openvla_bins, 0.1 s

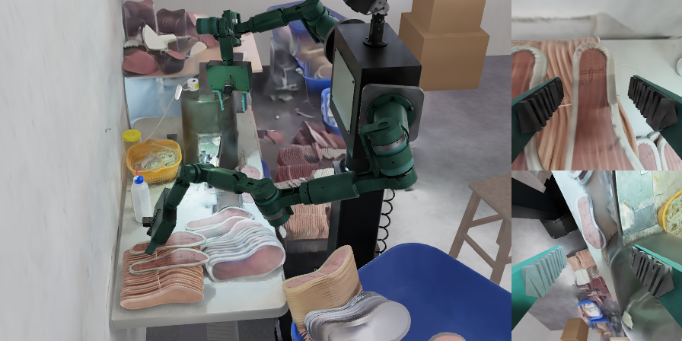R -77 -228 2134, 10 84 54, -95 -8 30, 73. L -328 222 1871, -45 71 53, -7 -62 78, 73. Camera 1330, 0 -83 -56

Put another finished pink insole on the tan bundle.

128 128 128 128 128 128 232 128 128 127 128 128 128 230
